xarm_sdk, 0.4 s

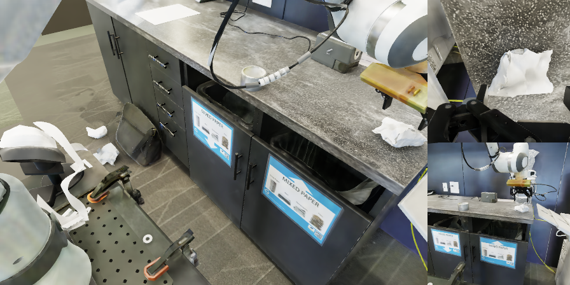R 768 -233 86, 31 -7 -95, 23 97 0, 88. Camera 86 -315 480, 49 55 -68, 74 -67 0
arm.set_servo_cartesian([768.3, -232.7, 86.3, 179.9, 18.4, 166.8])
arm.set_gripper_position(849)

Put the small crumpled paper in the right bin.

arm.set_servo_cartesian([791.3, -238.8, 32.0, 180.1, 20.1, 165.9])
